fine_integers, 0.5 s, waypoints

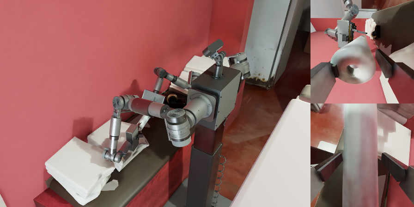R 433 66 269, 2 53 -85, 95 26 18, 70. L 389 212 272, 25 -97 -1, 0 1 -100, 47. Camera -504 1268 1400, 49 -67 -56, -81 -59 0
43306,6644,26947,-16165,-22367,-6496,6989,38857,21222,27178,-2735,20972,-20745,4706

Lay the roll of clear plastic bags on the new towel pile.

42988,2348,33469,-16686,-21867,-6420,6993,38647,22214,27414,-2950,20756,-20676,326
